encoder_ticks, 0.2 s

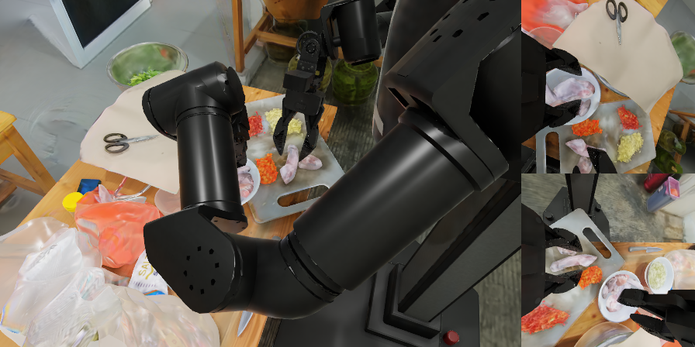R joints -8 -40 52 -141 28 70 64, 242 -42 62, 3 46 -89, 100 -8 0, 44. L joints -44 38 -54 -116 80 83 33, 387 70 81, 30 -25 -92, -83 -54 -12, 60. Camera 115 524 715, 21 -58 -78, -94 -34 0
1955,1598,2636,444,2369,2844,2774,44,1545,2479,1429,723,2958,2993,2427,60

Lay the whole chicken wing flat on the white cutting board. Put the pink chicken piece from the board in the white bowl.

1949,1599,2645,449,2375,2843,2776,44,1543,2477,1422,727,2947,2987,2418,60
